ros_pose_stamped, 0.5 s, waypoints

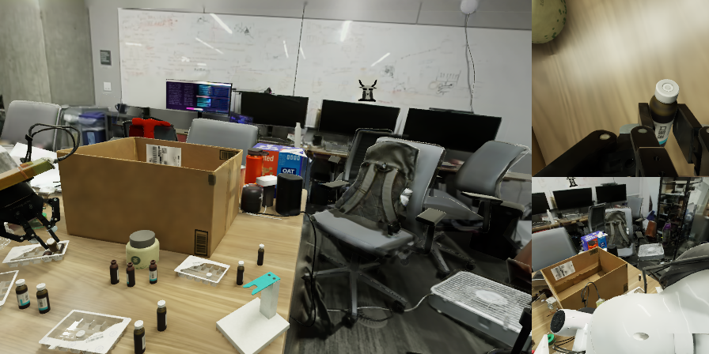R 479 289 86, 17 -46 -87, -87 34 -35, 17. Camera 27 -302 449, 95 17 -27, 20 -97 9
pose: {position: {x: 0.4788, y: 0.2895, z: 0.0857}, orientation: {x: 0.518, y: -0.817, z: 0.247, w: 0.054}}
gripper: {position: 0.0172}

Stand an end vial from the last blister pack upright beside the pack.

pose: {position: {x: 0.4771, y: 0.2404, z: 0.0828}, orientation: {x: 0.579, y: -0.716, z: 0.313, w: 0.234}}
gripper: {position: 0.0003}
